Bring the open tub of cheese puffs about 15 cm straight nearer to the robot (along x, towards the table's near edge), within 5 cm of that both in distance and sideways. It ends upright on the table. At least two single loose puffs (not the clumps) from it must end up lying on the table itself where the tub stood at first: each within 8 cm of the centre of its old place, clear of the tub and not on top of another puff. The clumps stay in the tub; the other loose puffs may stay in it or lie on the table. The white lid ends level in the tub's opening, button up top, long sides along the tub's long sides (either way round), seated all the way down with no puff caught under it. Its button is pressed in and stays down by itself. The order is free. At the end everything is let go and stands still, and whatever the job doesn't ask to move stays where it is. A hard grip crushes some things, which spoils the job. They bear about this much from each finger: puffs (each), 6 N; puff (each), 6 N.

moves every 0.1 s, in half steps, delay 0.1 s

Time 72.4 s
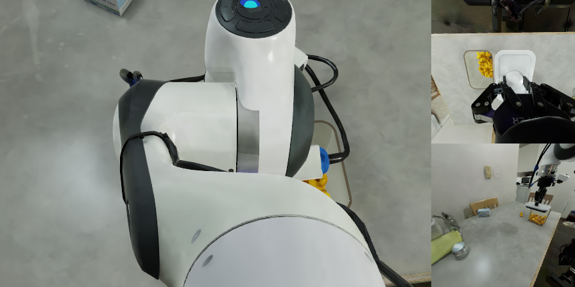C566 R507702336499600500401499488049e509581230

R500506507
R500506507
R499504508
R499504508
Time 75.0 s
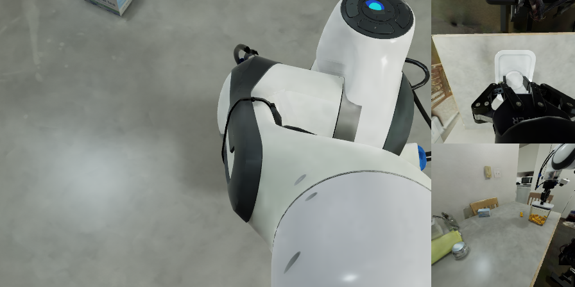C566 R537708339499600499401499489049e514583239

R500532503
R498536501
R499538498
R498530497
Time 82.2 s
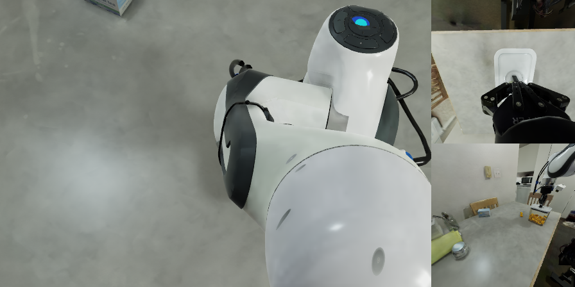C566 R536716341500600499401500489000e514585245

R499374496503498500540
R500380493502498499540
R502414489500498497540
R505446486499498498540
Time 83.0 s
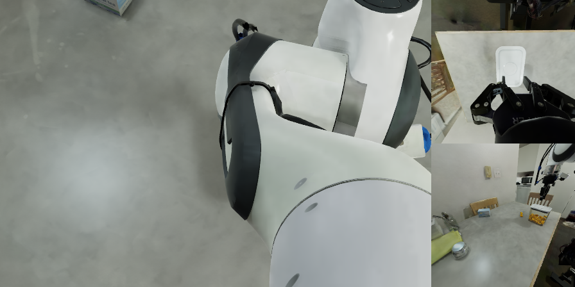C566 R536700342498600501401499488059e514582236

R504480489498500497526
R504480492499500498516
R502486496499502498506
R502492499
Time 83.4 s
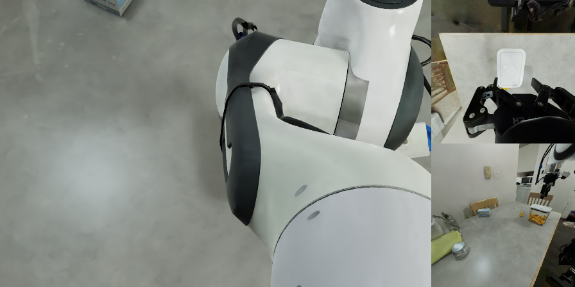C566 R536698341500600500401500487090e514582235

hold
R500504503
R500506503
R500506503
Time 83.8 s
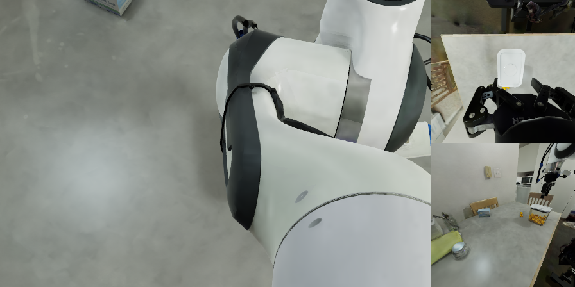C566 R536697341500600500401500488090e514582234

R500506503
R500506503
R501506502
R501504502
R502504503
hold
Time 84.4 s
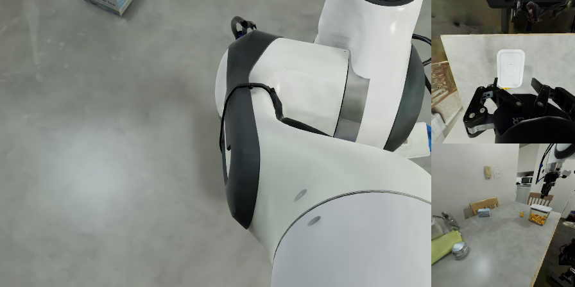C566 R536697340500600499401500488090e514582234

R501500504
R501498504
R500498503
hold
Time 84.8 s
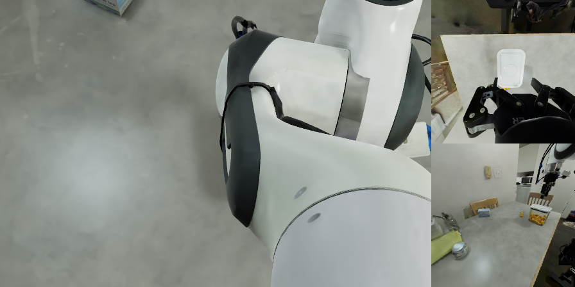C566 R536697341500600499401500488090e514582234

hold
hold
hold
hold
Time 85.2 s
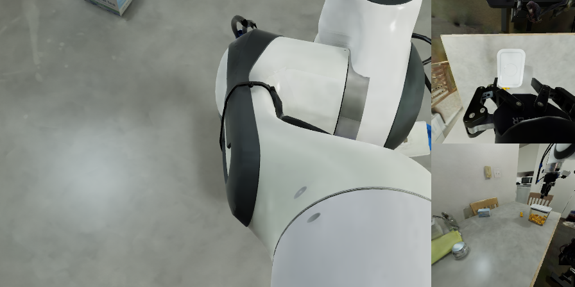C566 R536697341500600499401500488090e514582234

hold
hold
hold
hold
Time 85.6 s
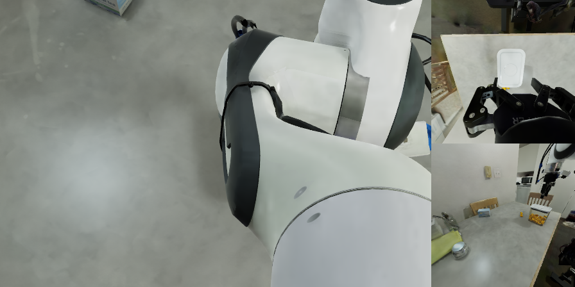C566 R536697341500600499401500488090e514582234

hold
hold
hold
hold
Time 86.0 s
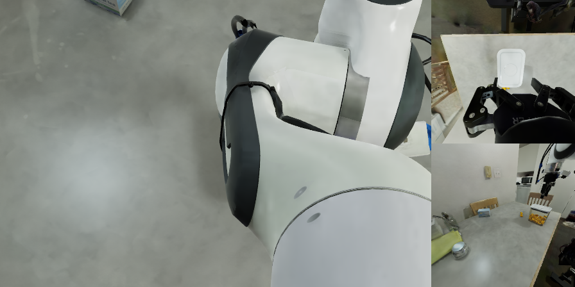C566 R536697341500600499401500488090e514582234

done
